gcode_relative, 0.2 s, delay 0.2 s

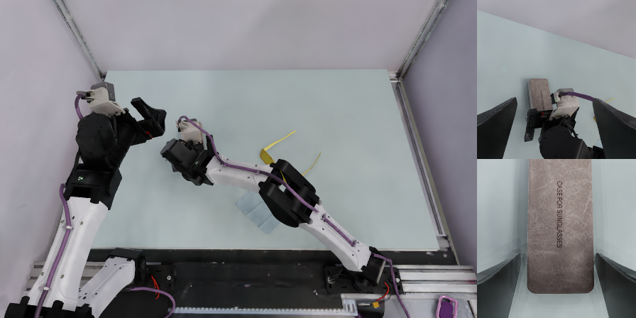R 379 177 25, 80 14 -59, 18 -98 1, 87. L 328 256 305, 97 -13 -21, -4 -92 39, 87. Camera -166 4 944, 50 3 -86, 1 -100 -2

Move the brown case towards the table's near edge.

T1 G91 G1 X1.5 Y0.2 Z0.6 A0.2 B0.0 C0.0 S83.0
